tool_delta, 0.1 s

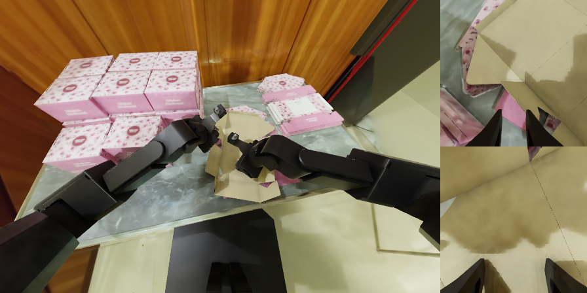R 77 438 189, -33 92 22, 55 -1 84, 51. L -22 381 282, 42 69 59, 63 24 -74, 21. Base. Camera 457, 0 86 50, 100 0 0

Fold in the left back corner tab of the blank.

R497500503500498500501 L505506502500500500501 B500500500
